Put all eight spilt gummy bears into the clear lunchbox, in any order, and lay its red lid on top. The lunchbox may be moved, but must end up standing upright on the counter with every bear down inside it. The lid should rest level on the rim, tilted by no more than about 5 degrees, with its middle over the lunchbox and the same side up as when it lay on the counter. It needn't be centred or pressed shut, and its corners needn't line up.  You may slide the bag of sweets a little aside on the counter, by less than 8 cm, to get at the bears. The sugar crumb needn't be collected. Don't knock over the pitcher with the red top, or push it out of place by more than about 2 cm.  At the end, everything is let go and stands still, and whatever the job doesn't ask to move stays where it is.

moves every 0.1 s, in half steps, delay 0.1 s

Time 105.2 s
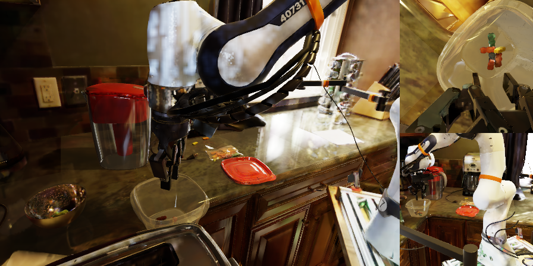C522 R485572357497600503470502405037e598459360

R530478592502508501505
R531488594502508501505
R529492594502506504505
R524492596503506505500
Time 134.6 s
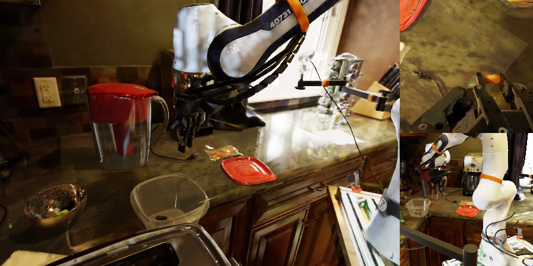C522 R492569390495599513448509415027e604457364

R477498408491482495490
R479502407491482495490
R480504405491480495490
R484508406491482495490
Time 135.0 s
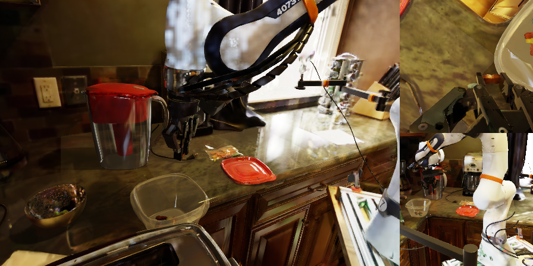C522 R490567376497600509457506410027e603457362

R487510406489482494490
R490524409491482495490
R489536410491484495490
R489560423493486496490
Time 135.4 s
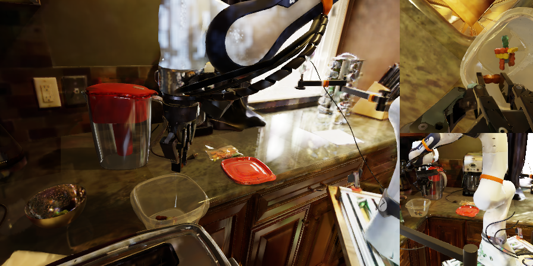C522 R490567361498600504467503406027e603457360

R488580436493488496490
R486594460494494498490
R483596480
R482590493
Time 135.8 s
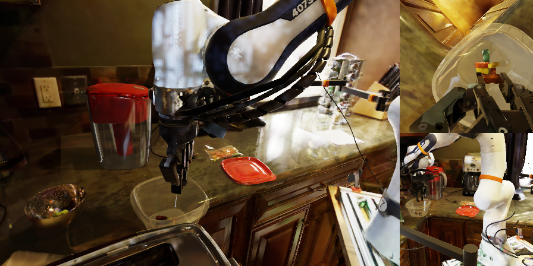C522 R491575351502600501474502404027e599458358

R483566499
R483554499
R484546500498502506490
R486544501498502506490
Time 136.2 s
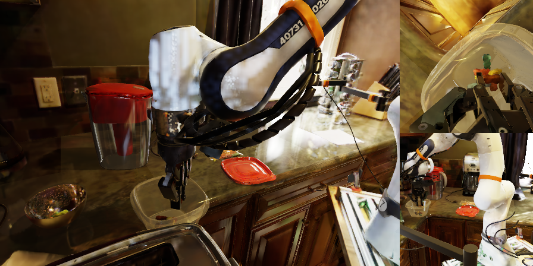C522 R490583351503600501474502403027e594461358

R489544501498502506490
R489542501
R487542503
R487540503
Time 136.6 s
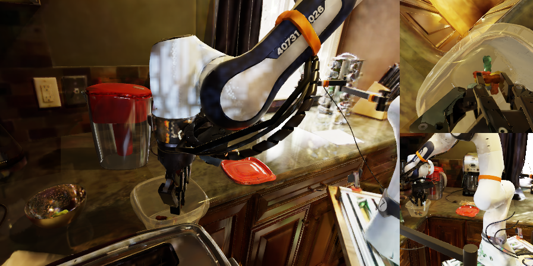C522 R490587350502600501474501403027e592461358

R487540503
R487534503
R489530504499502504514
R489524504499502504511
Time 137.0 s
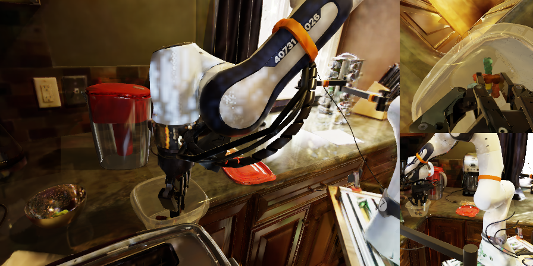C522 R490589350502600500474501403027e591462358

R489520504499502504511
R486520504501502506500
R486520504501502506500
R491518505
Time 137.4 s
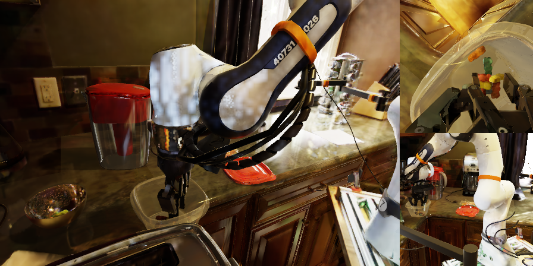C522 R490590350502600500474501403038e590462358

R495514503
R499508502
hold
R500496497
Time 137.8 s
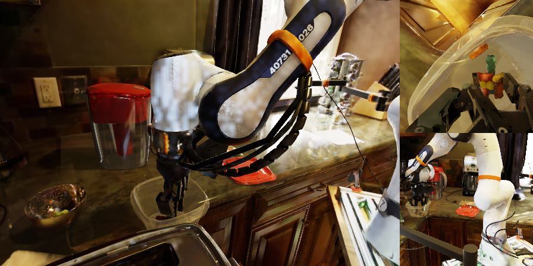C522 R489593351500600500474501404038e589463358

R501496498
R501496498
R500496500
R502496501
R502496501
R500496500
R500496500
R500496500
R500496500
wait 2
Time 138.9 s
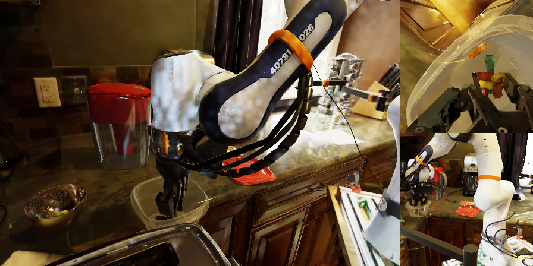C522 R489593351500600501474500404038e589463358

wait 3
R503478500
R503456500
R503428500
R504406501
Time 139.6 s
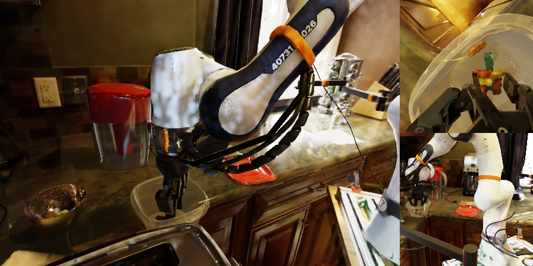C522 R488591351499600501473500404038e590463358

R511398509498504499500
R517398517498510499500
R531416538500518497500
R539434559500526497500
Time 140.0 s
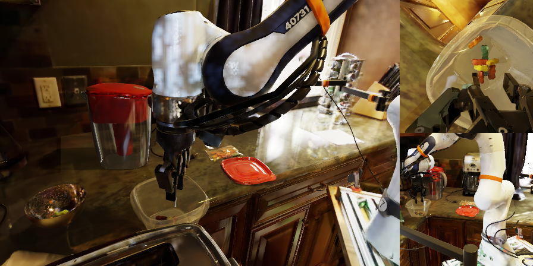C522 R489576352499600500471500404038e598459358

R550460575500534497500
R557480584498538496500
R563496586498540496494
R565502585500542497494
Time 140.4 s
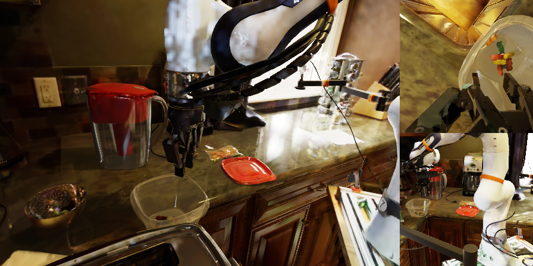C522 R493568361499600500458500409038e605456360

R566506583500542497494
R564508582500542500500
R562510582500542500500
R557512584500542503500
